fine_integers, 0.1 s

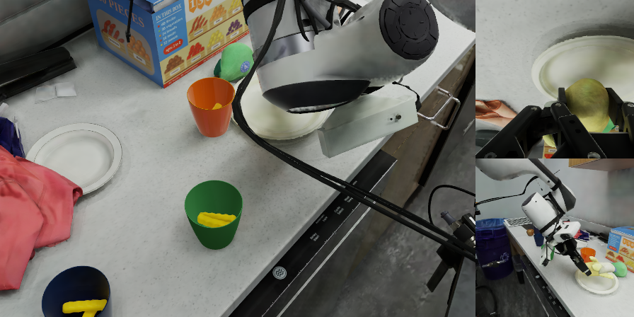R 530 -136 71, 42 -44 -79, 62 78 -10, 44. Camera 338 438 612, 31 -57 -76, -88 -48 0
53041,-13621,7112,7916,24095,-4018,4362

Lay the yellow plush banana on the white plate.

52822,-14297,7768,8516,23869,-4370,394
